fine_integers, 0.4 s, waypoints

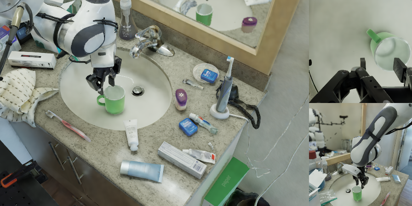R 551 134 12, -7 0 -100, 99 7 -7, 50. Camera 132 -474 874, 44 41 -80, 68 -74 0
55053,13354,1222,-21043,-22658,746,4991

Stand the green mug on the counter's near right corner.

54438,13057,-5260,-21062,-22709,759,5037
